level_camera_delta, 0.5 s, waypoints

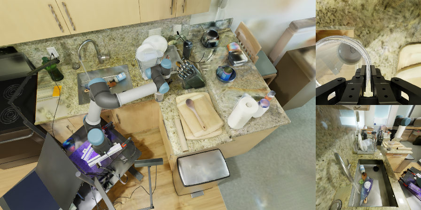R 57 1371 977, -1 100 0, 97 1 25, 6. Camera 1592, 0 86 51, 100 0 0

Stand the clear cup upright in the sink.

R290504620500500499494
